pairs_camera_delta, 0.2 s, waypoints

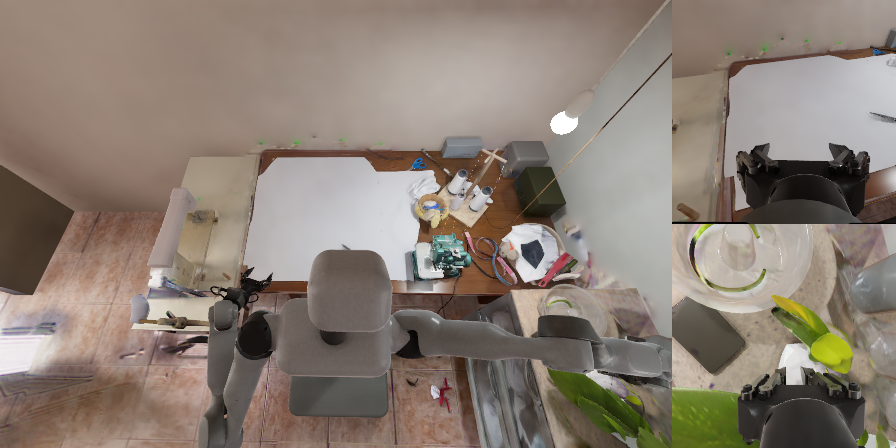R 913 507 1012, 31 49 81, 91 11 -41, 23. L -318 204 1289, 26 -43 86, 96 23 -17, 89. Camera 1427, -2 -47 -88

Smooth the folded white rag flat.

R: position x=+9 y=+17 z=+19 rotation rx=-0.5 ry=-0.3 rz=-0.6 grip=-1
